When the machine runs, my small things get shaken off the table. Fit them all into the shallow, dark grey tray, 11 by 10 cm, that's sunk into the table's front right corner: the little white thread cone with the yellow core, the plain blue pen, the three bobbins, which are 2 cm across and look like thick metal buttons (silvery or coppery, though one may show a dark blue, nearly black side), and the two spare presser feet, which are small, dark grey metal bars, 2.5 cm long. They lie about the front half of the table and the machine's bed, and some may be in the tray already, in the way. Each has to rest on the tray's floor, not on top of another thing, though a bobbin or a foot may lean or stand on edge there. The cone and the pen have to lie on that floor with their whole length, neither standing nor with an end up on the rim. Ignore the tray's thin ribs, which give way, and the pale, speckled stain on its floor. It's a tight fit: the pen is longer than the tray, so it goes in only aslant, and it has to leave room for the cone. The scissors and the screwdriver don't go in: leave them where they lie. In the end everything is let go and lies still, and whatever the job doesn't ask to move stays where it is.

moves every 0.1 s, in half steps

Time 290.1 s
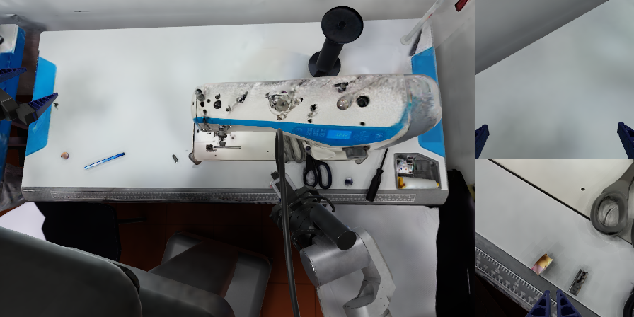C580 R513701263469581549584500554005e551627169 L374657324550557566580501440103e344629215

R489498500497532500500
R486498497499532501507
R487496498500530500508
R489498497499520501505
R490498498499518501505
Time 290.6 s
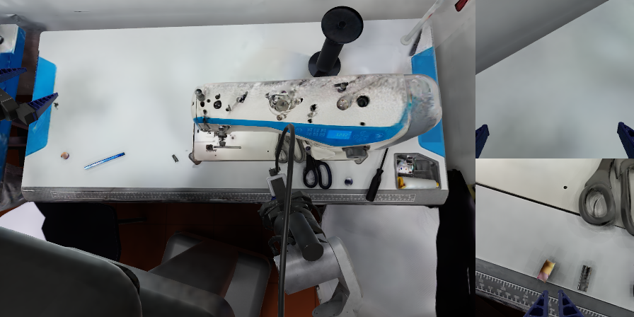C580 R511701263482582554595500532011e539635164 L374657324550557566580501440103e344629215

R494500497497522500500
R489500497499520501500
R493500498499512501500
R492500497499512501500
R494500500500518500500
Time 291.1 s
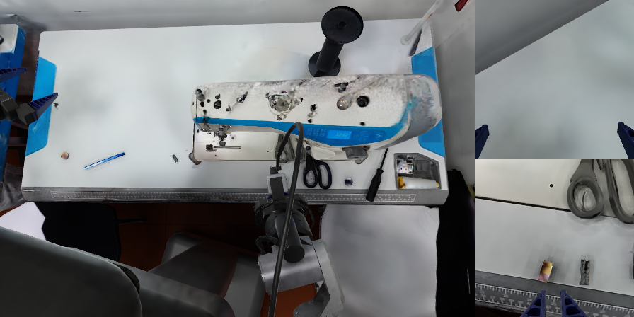C580 R510701262491583555599500516013e531639163 L374657324550557566580501440103e344629215

R489500497499520501500
R492500497499516501500
R490500498499516501508
R493500498497518500508
R490500498499518501500
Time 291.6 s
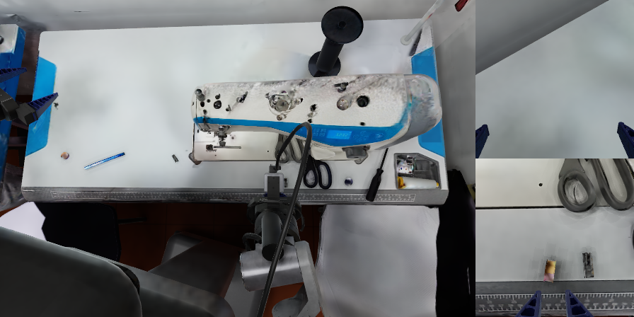C580 R508701262500584555600500499021e521643163 L374657324550557566580501440103e344629215

R493500498500516500500
R493500496500516500500
R492500497499518501500
R492500497499510501500
R496500498e508500503
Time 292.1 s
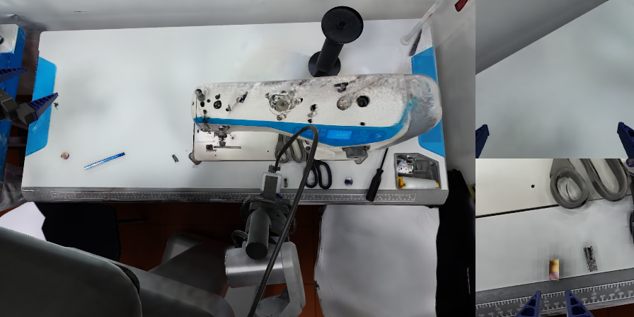C580 R507701262507584554599500487021e513645163 L374657324550557566580501440103e344629215

Re514498503
hold
hold
hold
R501510507
R501520513
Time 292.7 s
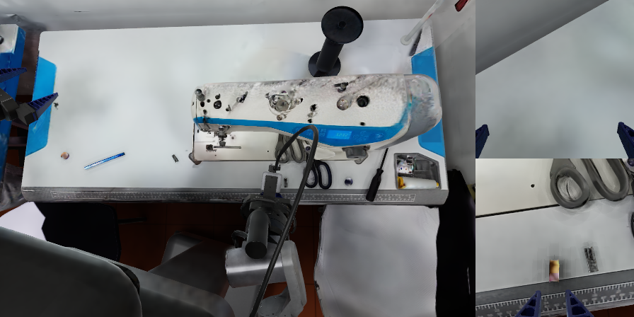C580 R507702262507584554599500488021e515645164 L374657324550557566580501440103e344629215

R504522513
R504522513
R504524513e518504516
R502520511e521502516
R503518509
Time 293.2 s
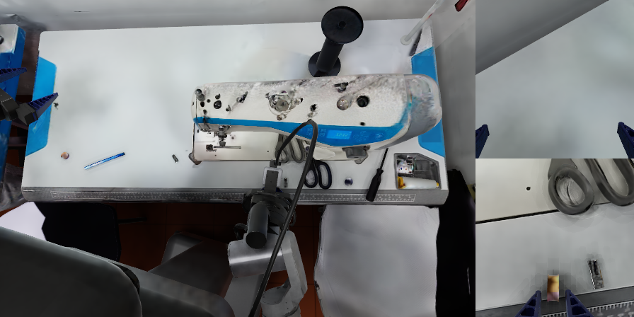C580 R507707266507584554599500487021e517646167 L374657324550557566580501440103e344629215

R501516510
R503512506
R501508504
R501504501500502500479
R501502501500502500479e510500505
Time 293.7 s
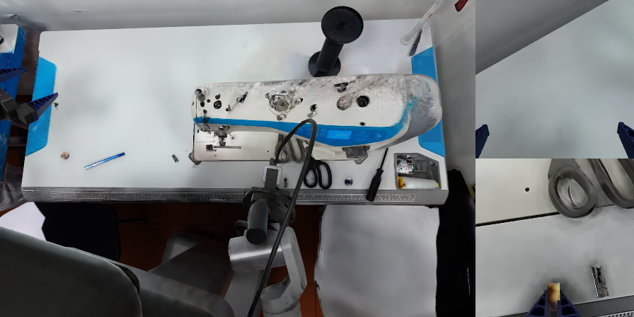C580 R508709267507584554599500487007e517647169 L374657324550557566580501440103e344629215

R501502501500500500492e511500503
R501502499500500500494
R501502499500500500494
R501502499500500500494
R500490497
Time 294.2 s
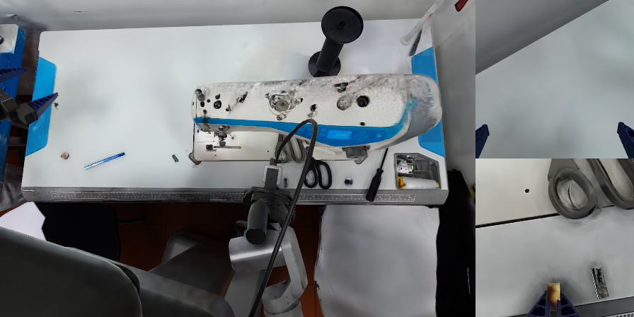C580 R508709267507584554599500487007e518647169 L374657324550557566580501440103e344629215

R500478497
R499480499
R500480494
R500476489
R498474489
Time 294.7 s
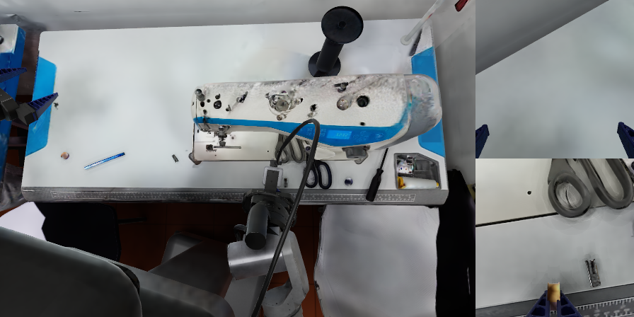C580 R507703265507584554599500487007e519646168 L374657324550557566580501440103e344629215

R499476490
R500486494
R499496499
hold
hold
R515500502500500497493e503500500
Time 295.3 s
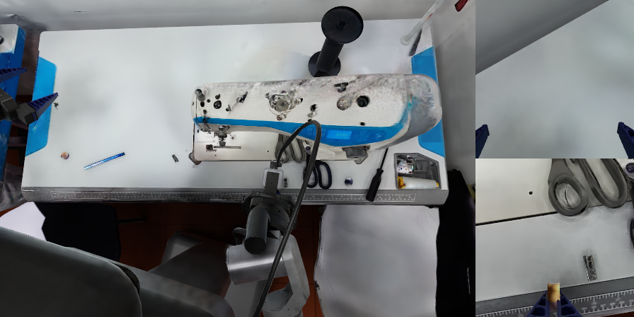C580 R508701264507584554599500487007e520645167 L374657324550557566580501440103e344629215

R559500505500500489493e513494496
R619496507502500479493e529488490
R667488506504500469493e540480484
R699470503506500462493e544474483
R709450499504500461493e544472483
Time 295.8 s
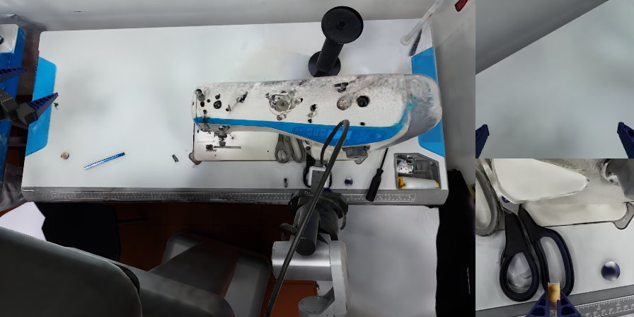C580 R545696266526578557596476489007e527641164 L374657324550557566580501440103e344629215

R704434493504502461493e543470485
R680424491506502462493e539470486
R639430488504500469493e529476487
R582454492502500482493e517484492
R533482497502502493493e507494496
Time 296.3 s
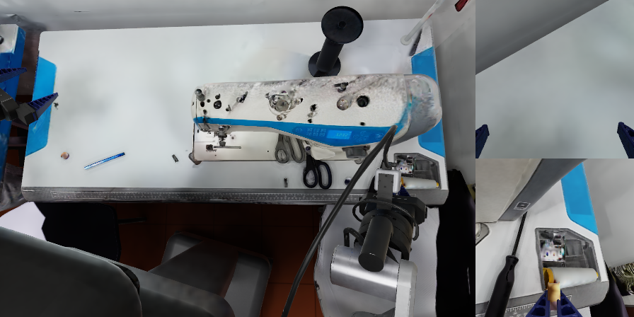C580 R580682264545567559587452488007e535636161 L374657324550557566580501440103e344629215

R506498500
hold
hold
hold
R506502500e504500502
R523508501499502501493e507502510
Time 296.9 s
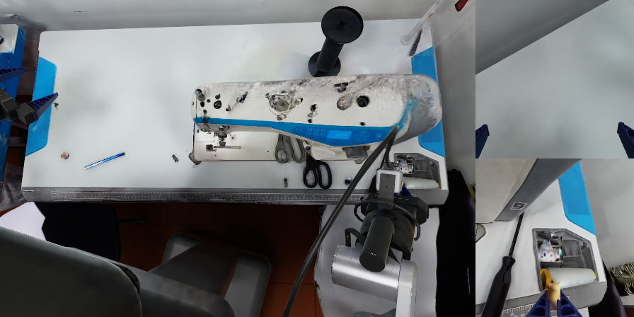C580 R581682264545566559587452487007e535635161 L374657324550557566580501440103e344629215

R544516503496504501493e511508523
R563520506496506501493e513512534
R578526507496510504493e515516543
R586530504496512507493e518516552
R588530506497512511493e519514559
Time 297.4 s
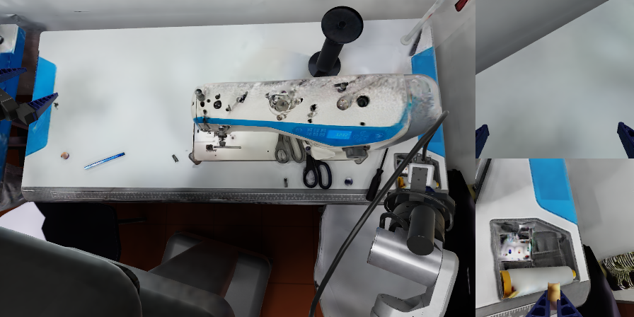C580 R599689265546572553588455484007e539639171 L374657324550557566580501440103e344629215

R585532509500514514493e519512564
R577532513504514519493e520510569
R563534518508514523493e519506570
R552532523509514524493e517502569
R533532529513510526493e515500568
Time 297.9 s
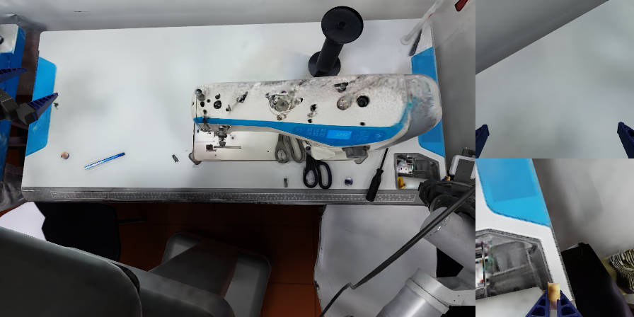C580 R616698269537577552592474473007e544640188 L374657324550557566580501440103e344629215

R517528536516508526493e512498563
R506526538516508526493e509494557
R499518540516506523493e510492551
R493514537513504520493e507492540
R490510531511502515493e505494531
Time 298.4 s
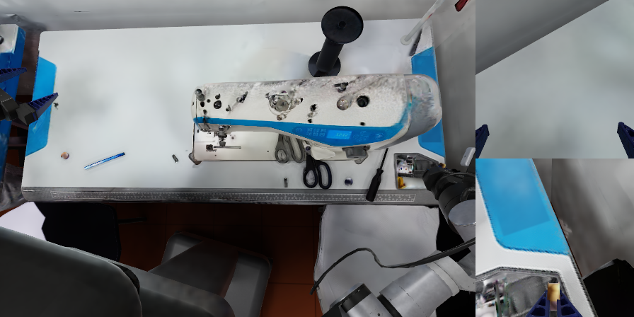C580 R616704278524576560594497466007e546639200 L374657324550557566580501440103e344629215

R495504518507500507493e502496517
R497500508e501498507
R498498504
R501498504
R501498504
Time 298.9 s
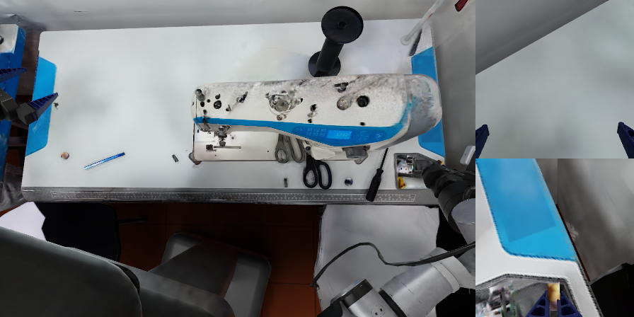C580 R615704279522576561594500466007e546639202 L374657324550557566580501440103e344629215

R500496503
hold
hold
hold
hold
R499514499
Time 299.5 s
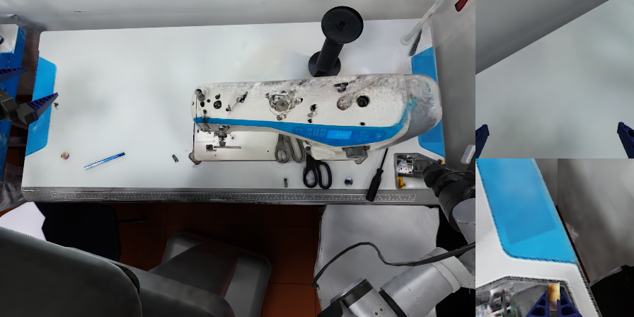C580 R616704280522575562594500466007e546639203 L374657324550557566580501440103e344629215

R497524497
R496524498
R497522503
R497526503
R496518501
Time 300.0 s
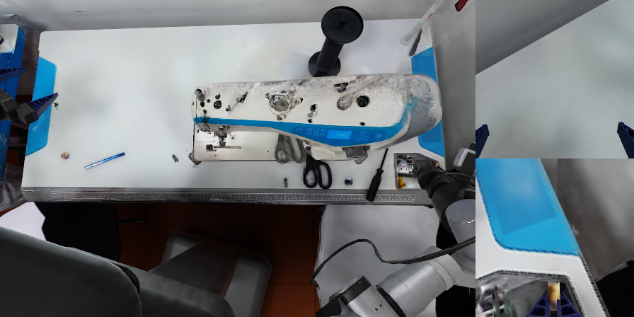C580 R615710279522576562594500466007e546639204 L374657324550557566580501440103e344629215

R499512501
R500510503
R500508500
R500506503
R500502503500500500514
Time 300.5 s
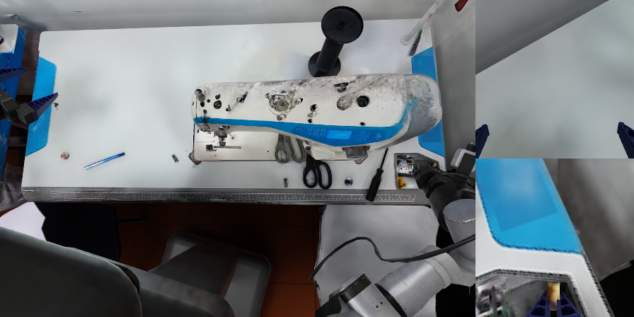C580 R615712280522575562594500466009e546639204 L374657324550557566580501440103e344629215

R500502500500500500507
hold
hold
hold
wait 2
R500488500
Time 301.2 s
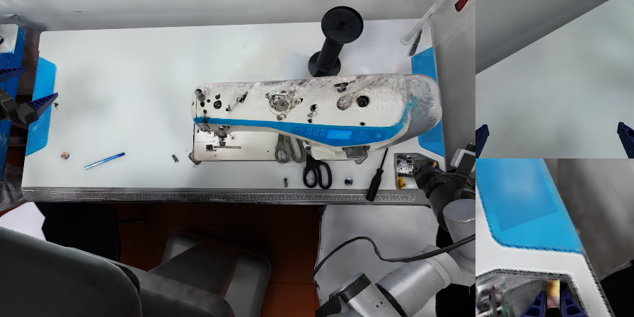C580 R615712280522575562594500466014e546639205 L374657324550557566580501440103e344629215

R499476499
R500474497
R499476496500500500508
R499474493500500500508
R497472491
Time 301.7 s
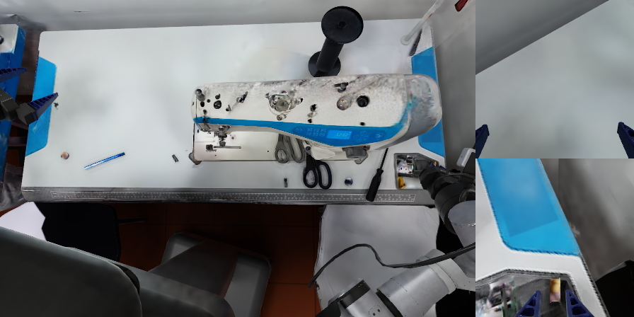C580 R614705279522575562594500466021e545640202 L374657324550557566580501440103e344629215

R497472491
R499476493
R500488497
R500496497
hold
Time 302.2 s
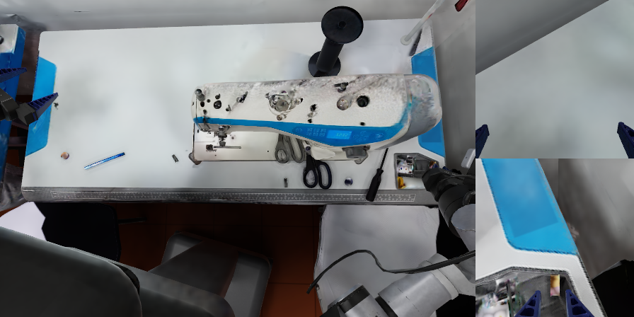C580 R614702278522575562594500466021e545640199 L374657324550557566580501440103e344629214

hold
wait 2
L496516493494498503500e499498496
L486558470480492508500e498494486
L474604437464488514500e498488472
L462634407455482520500e497484462
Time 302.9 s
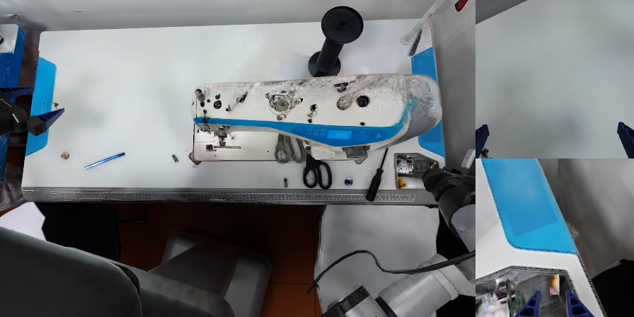C580 R614702277522575562594500466021e545640199 L369672315539571558585497447103e344627211

L450640385452478525500e497480456
L448628374452478525500e497478456
L452602378460480524500e500478462
L460572398470486520500e500482467
L475540435481492512500e501488480
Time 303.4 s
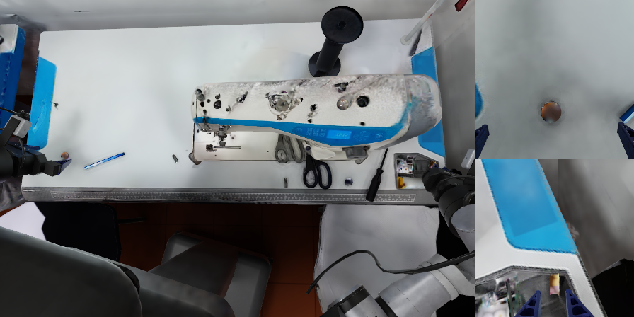C580 R614702277522575562594500466021e545640199 L356699287513593533593500464103e343623202

L491516476493496504500e499494493
L500504494
hold
hold
hold
hold
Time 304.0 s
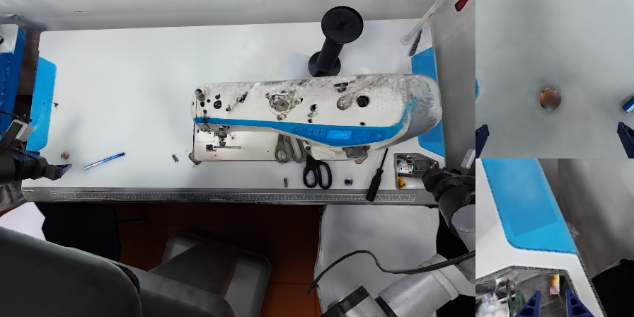C580 R614702277522575562594500466021e545640199 L356700285512594532594500465103e343622201

L500502500500500500460
L500504503500500500460
L500504503500500500460
L500502503501500501465
L501512507501500501478
